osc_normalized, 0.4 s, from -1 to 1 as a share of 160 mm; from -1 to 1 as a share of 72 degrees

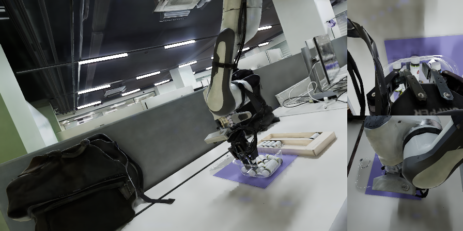R 530 56 40, -17 1 -99, 98 -13 -17, 29. Camera 70 572 362, 85 -52 -5, -50 -79 -37

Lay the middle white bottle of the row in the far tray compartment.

[0.000, -0.003, 0.004, 0.000, 0.000, 0.000, 0.30]
